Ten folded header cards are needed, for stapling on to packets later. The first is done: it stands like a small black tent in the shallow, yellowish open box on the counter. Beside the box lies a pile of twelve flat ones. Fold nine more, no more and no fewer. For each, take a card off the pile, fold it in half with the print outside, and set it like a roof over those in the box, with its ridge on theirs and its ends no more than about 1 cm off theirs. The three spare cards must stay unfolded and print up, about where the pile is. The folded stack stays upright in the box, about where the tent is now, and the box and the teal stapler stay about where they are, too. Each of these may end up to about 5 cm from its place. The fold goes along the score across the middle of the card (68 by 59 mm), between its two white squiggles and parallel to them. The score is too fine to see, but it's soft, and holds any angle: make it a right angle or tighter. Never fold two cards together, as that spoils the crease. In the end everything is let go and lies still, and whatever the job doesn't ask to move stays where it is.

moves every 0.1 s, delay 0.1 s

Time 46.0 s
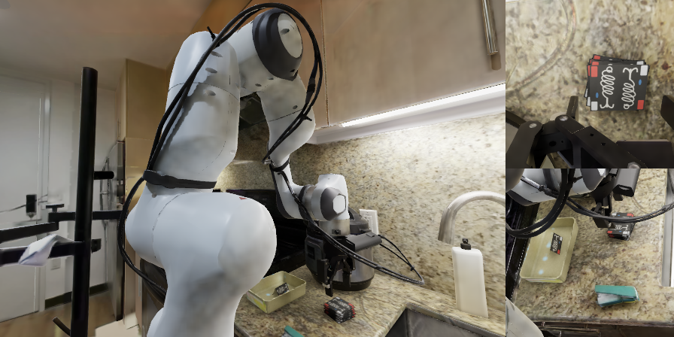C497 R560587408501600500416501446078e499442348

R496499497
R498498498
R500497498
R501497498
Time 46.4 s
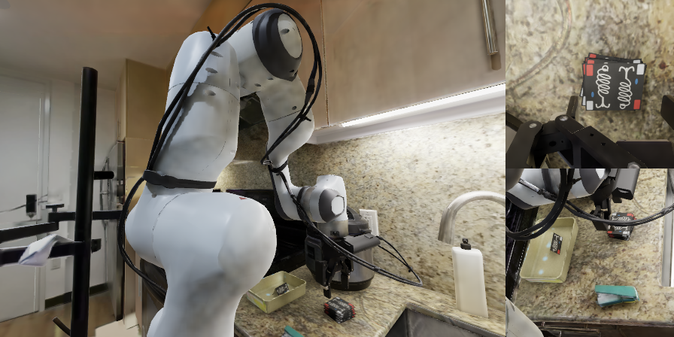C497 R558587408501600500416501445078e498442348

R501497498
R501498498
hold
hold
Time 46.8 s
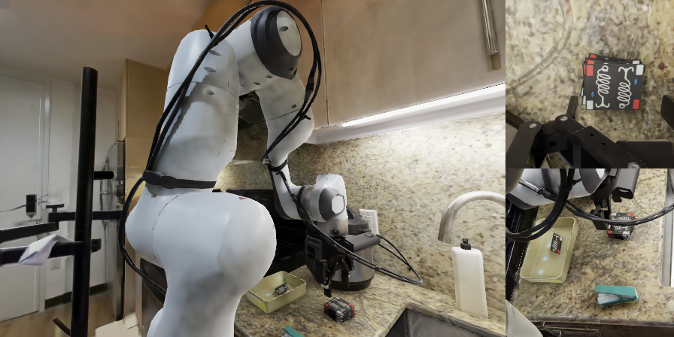C497 R559586408502600500416502445078e498441347

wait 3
R502507502
R505512504
R505513504
R505517504
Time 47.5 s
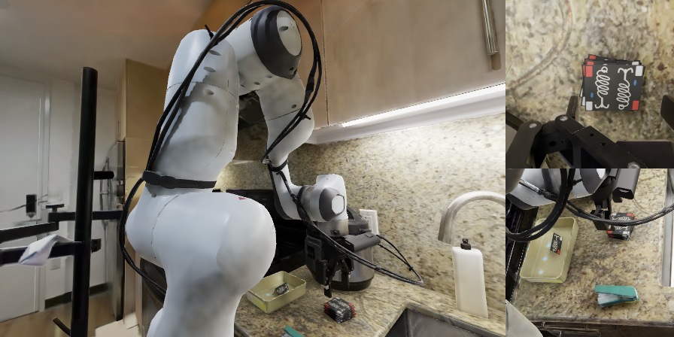C497 R559587407502600500416501445078e499442347

R505518505
R505518505
R505515505
R504514504
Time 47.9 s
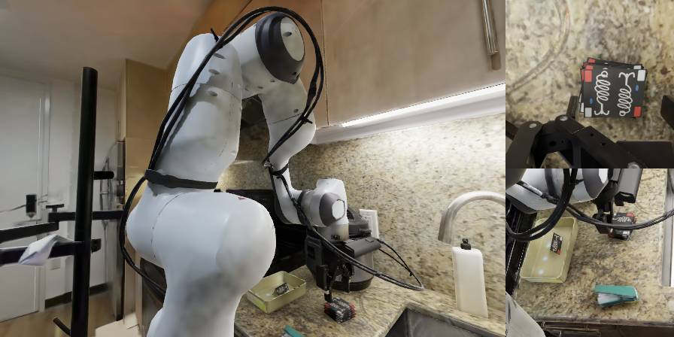C497 R559591407501600500416501445078e500443349

R504513504
R503514503
R502514502
R502512503
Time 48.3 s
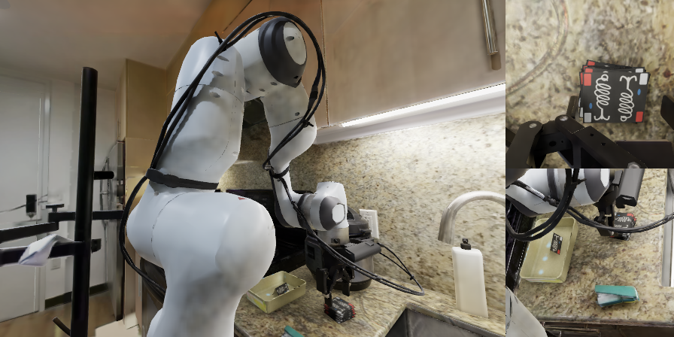C497 R559593407502600499416501445078e501444351

R502509503
R502507503
R503505503
R503505503
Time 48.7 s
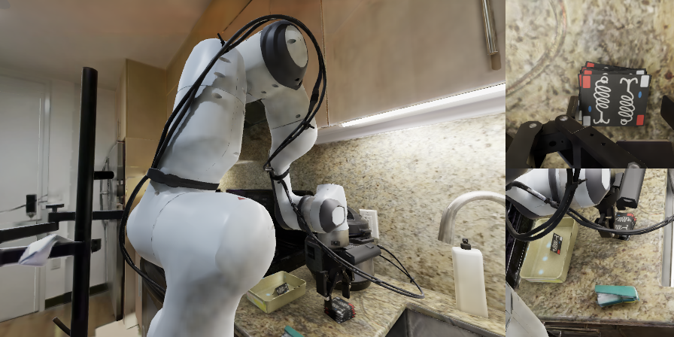C497 R559594407502600499416501445078e502444352

R503505503
R502505503
R502504503
R501502503
R502500503
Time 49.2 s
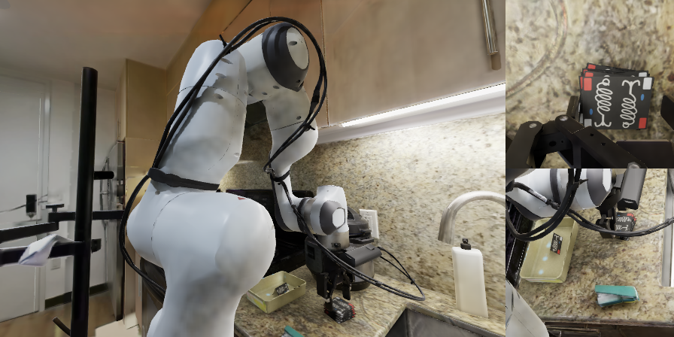C497 R559595407502600500416501445078e503445352

R501499503
R501499502
hold
hold
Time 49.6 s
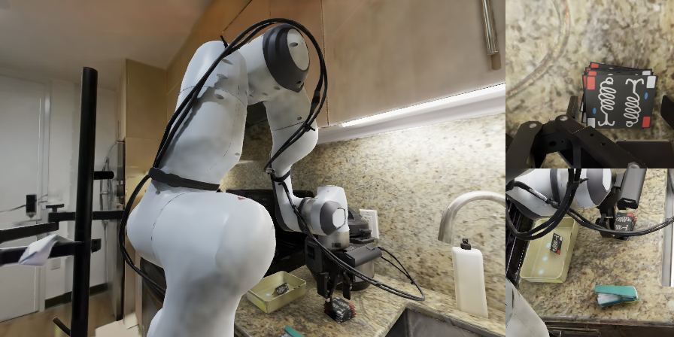C497 R559595408502600500416502446078e503445352

hold
hold
R499500499500500500483
R499500500500500500483
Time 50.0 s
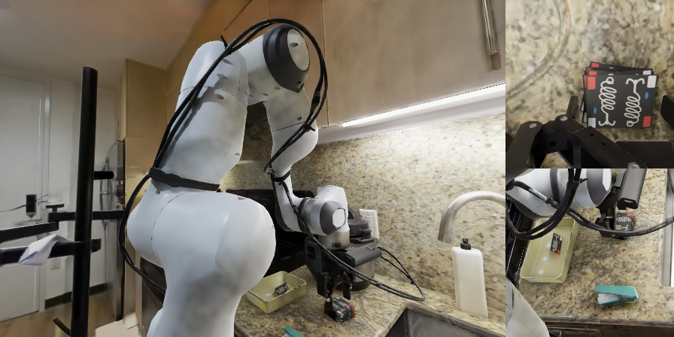C497 R559595408502600500416502446076e503445353

R499500500500500500484
R499500500500500500493
hold
hold
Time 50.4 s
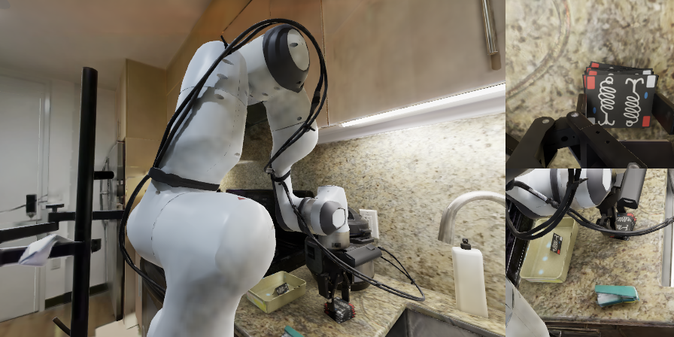C497 R559595408502600500416502446064e502445352

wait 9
R499491499
R498482499
R493475500500508500490
R487469500500516500490
R479473501500523500490
R472478499499526500490
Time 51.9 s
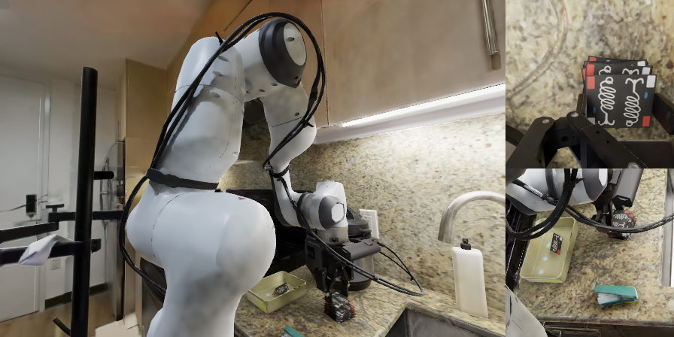C497 R556589410501600501409502459064e499443350

R468486497499527500490
R467490495499527500490
R467492495499527500490
R468493495499528499490
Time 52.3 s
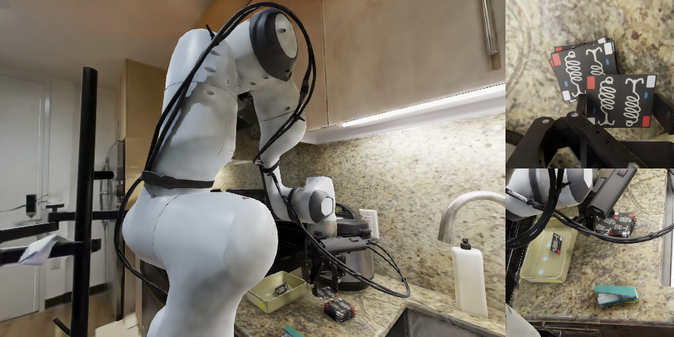C497 R548588411500600500402500481064e495441347

R468493496500528499490
R468493497500528499490
R469493497500527498490
R470493498500527498490
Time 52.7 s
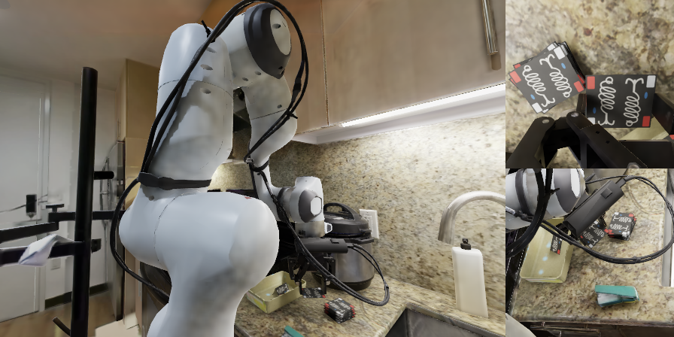C497 R539588411499600499400499509064e492439345

R470494498500527498490
R471494498501527498490
R471494498501528498490
R471494499501528498490
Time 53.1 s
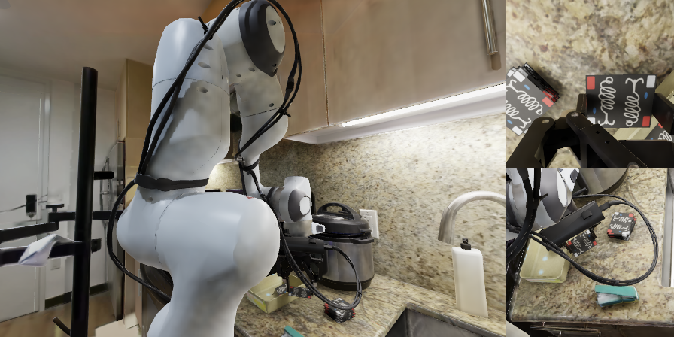C497 R530587412499600499406499535064e489438343

R470496499501528498490
R471497499501526498490
R479497498501520498490
R483499498501518498490
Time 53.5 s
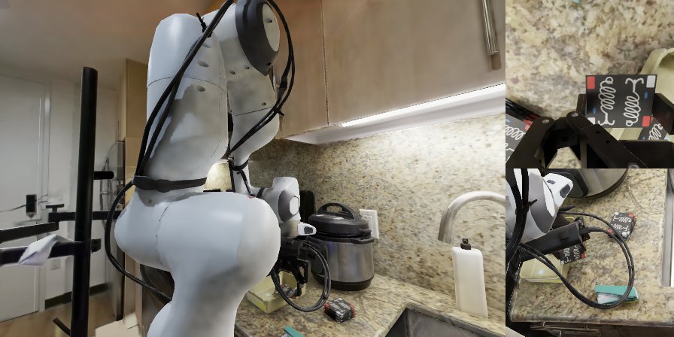C497 R520587412499600499419500559064e486438342

R486500498501516498490
R487501498501515498490
R488501498501513498490
R491500498501510498490
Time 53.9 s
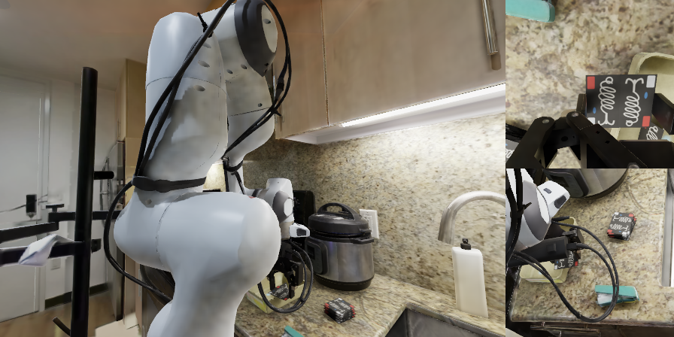C497 R517588413499600499427500568064e486438342

R492501498501510499490
R493502498501512499490
R492503498501514499490
R491503498501514499490
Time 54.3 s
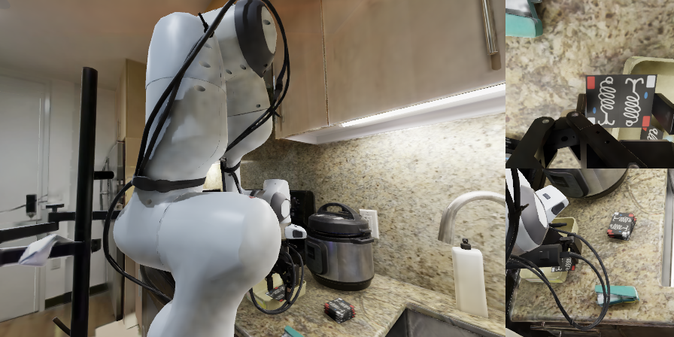C497 R515589412499600499434500575064e485438342

R492503499501510499490
R495502499500506499490
R497501499500504499490
R498501499500503499490
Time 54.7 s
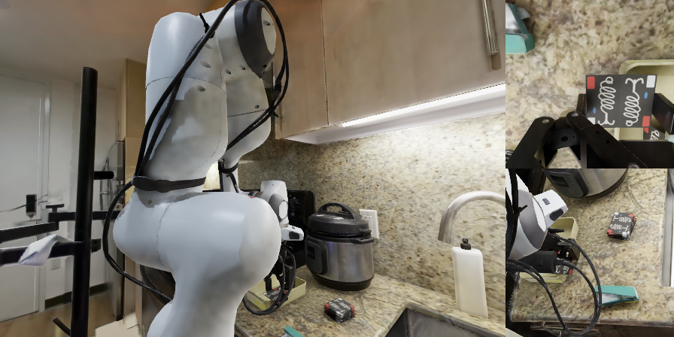C497 R513590412499600499440500580064e485438342

hold
hold
hold
hold
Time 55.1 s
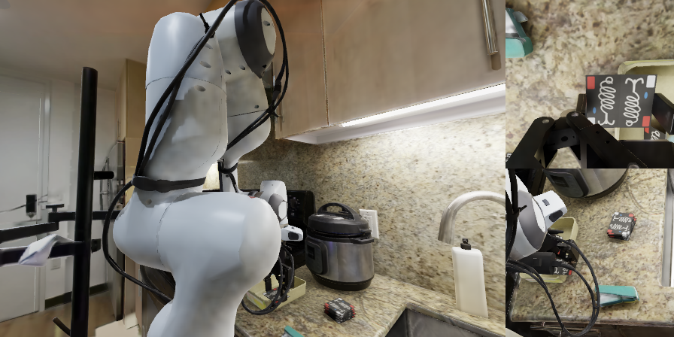C497 R513590412499600500442500581064e485438342

hold
hold
hold
hold
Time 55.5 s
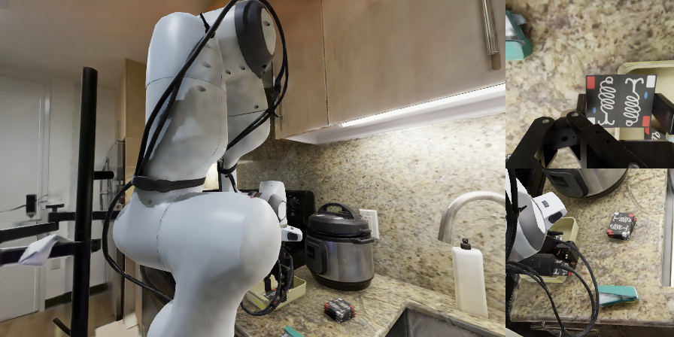C497 R513590412500600500442500581064e485438342

hold
R501499501
R501500502501499499490
R501500502
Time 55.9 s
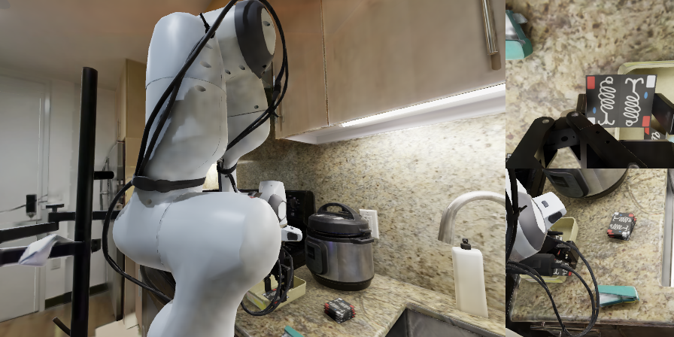C497 R513590412500600500441500581064e485438342

hold
hold
hold
hold
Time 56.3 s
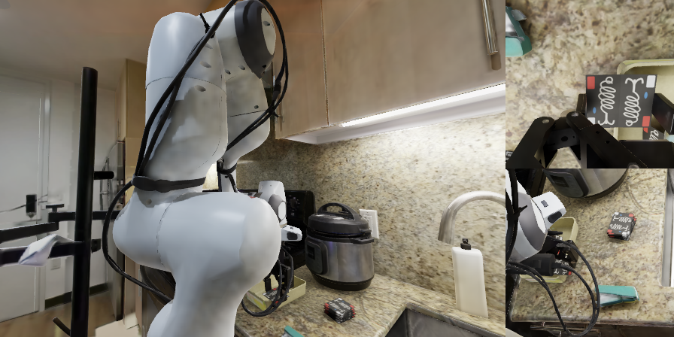C497 R513590413501600500441500581064e485438342

R500500500500500500514
R500500500500500500510
R500500500500500500510
hold
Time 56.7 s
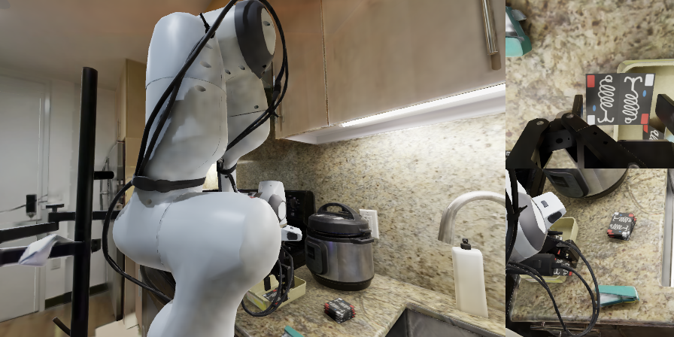C497 R513590413501600500441500581074e485438342

R501496502
R502491503
R502491503
R502490503
R502493502499500501469
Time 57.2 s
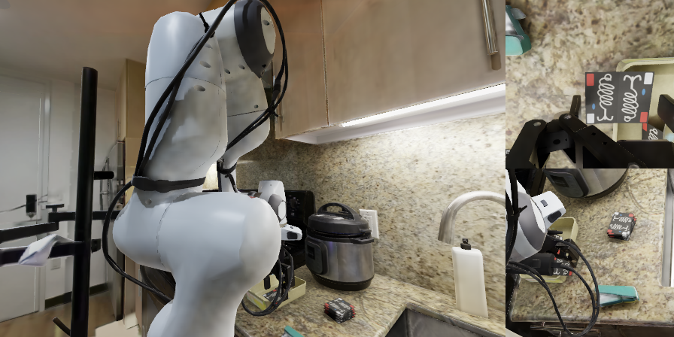C497 R513589413501600501441500581073e485438342

R501495501499500501469
R501498500499500501471
R501500500499500501480
R503505502499500501489
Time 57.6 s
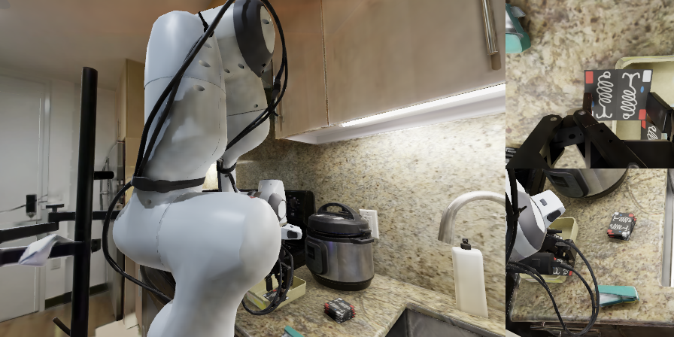C497 R513589413501600501441500581045e485438342

R505511505
R505517505
R506522505
R505522503
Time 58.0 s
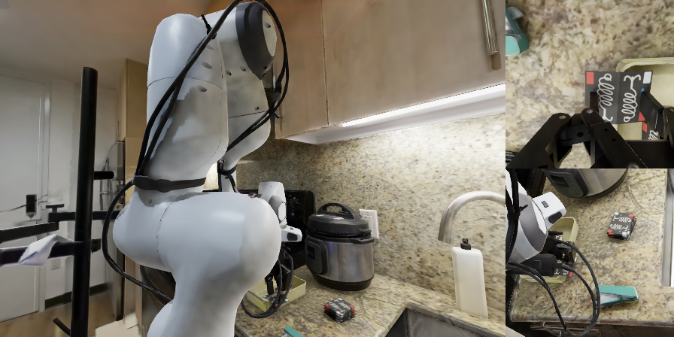C497 R513592413501600501441499580043e486438344

R503521501
R503515500499501501491
R504510500499501501491
R505505501499501500492
